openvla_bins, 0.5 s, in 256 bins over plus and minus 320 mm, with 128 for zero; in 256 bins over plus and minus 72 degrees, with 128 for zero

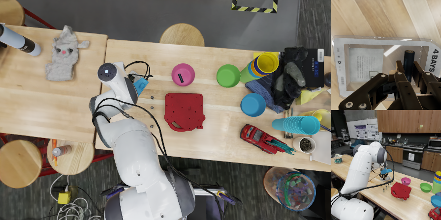R -195 -107 962, 2 7 100, -59 81 -5, 20. Camera 963, -3 -6 -100

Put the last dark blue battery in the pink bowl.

128 128 128 128 128 128 56
